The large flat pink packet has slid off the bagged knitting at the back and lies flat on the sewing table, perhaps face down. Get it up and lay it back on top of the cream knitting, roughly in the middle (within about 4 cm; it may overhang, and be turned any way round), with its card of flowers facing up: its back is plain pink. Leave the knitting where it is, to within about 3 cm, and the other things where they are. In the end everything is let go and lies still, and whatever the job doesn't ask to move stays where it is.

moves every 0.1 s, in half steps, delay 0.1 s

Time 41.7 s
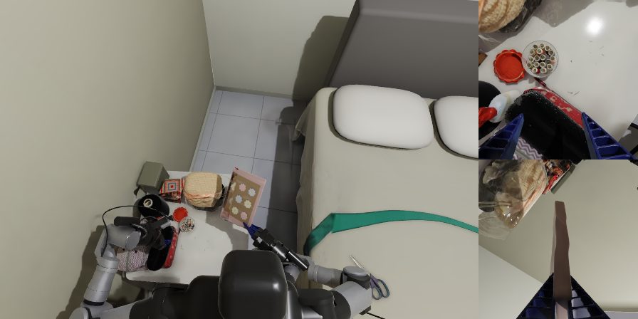C563 R495786314421497561462424447012e598752247 L410791300535591522553500415069e378731222

R451496547487488504490
R447498544486492502490e470510536
R444500542484492503490e465510534
R442500543485492505490
R442502541488494502490
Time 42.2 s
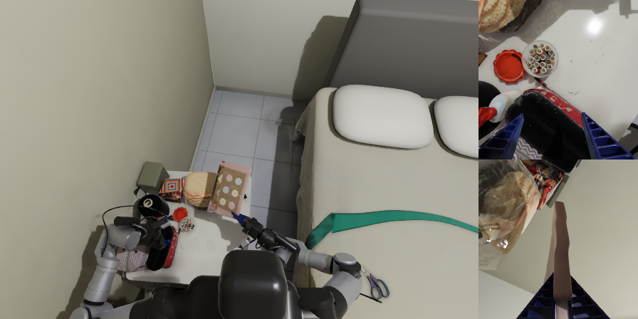C563 R481785325416502554471415457012e590753258 L410791300535591522553500415069e378731222

R439504537486494502490
R439506535484494503490
R439510533486494502490
R440512531486494502490
R440518529482494501490
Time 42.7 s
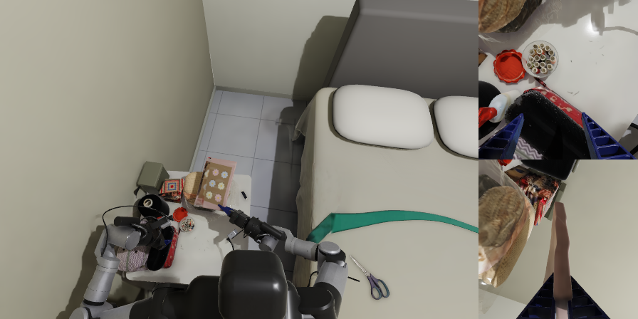C563 R464787333413506548476408468012e577754268 L410791300535591522553500415069e378731222

R440522527480494501490
R443524524482494501490
R468516516492496499490
R490524510495498497490
R495536507491500497490e474490517
